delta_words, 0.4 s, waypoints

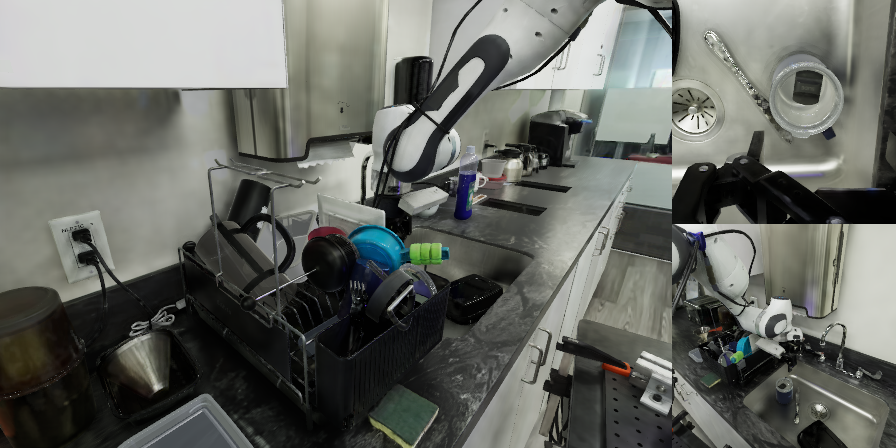R 117 369 746, 0 100 -1, -72 -1 -70, 84. Camera 448, 0 35 94, 100 1 0

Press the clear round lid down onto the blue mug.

R left 2 away 2 tipaway 0
